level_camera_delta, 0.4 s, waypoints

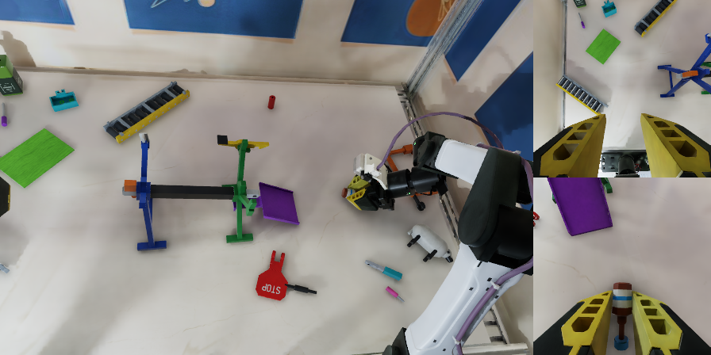R 282 678 404, -70 70 13, 19 0 98, 21. L -337 458 229, -4 88 47, 100 0 8, 41. Camera 699, 10 84 54, 99 -12 0

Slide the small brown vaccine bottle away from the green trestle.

R498507500500500500489 L500500500500500500501
